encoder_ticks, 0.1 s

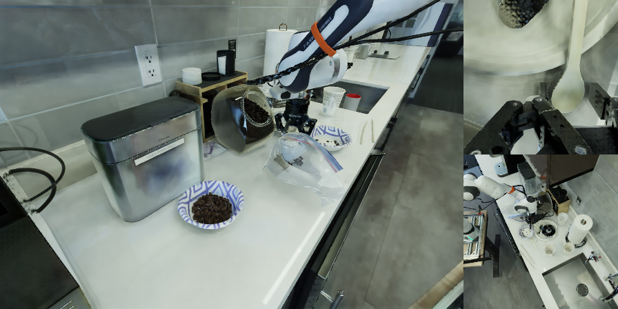R joints 28 28 -24 -114 12 138 -124, 600 50 11, -2 -4 -100, -85 -52 4, 50. Camera 78 559 412, 74 -38 -55, -45 -89 0
2372,2362,1776,750,2182,3620,635,50

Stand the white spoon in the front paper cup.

2371,2364,1776,755,2183,3614,635,50
